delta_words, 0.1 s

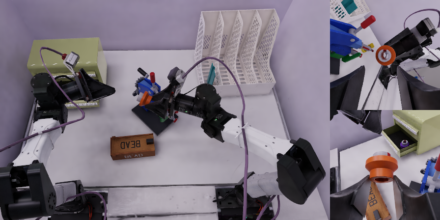R -33 682 434, -95 3 32, 32 16 93, 37. L -163 650 459, 90 -1 44, 23 -85 -48, 53. Camera 952, 2 86 51, 100 -2 0

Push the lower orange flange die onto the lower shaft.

R right 57 down 26 near 39 tipaway 1 cw 8 tipright 5 close 37 L left 30 down 44 tipaway 10 ccw 7 tipleft 14 close 1
